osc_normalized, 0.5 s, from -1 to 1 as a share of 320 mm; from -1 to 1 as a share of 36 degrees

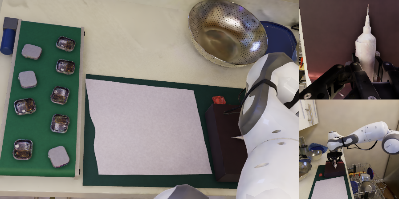R 489 -571 79, 0 0 -100, 100 -8 0, 27. Camera 145 -9 859, 49 -30 -82, -16 -96 25

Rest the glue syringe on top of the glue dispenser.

[0.000, -0.003, 0.006, -0.004, 0.000, -0.003, -0.54]
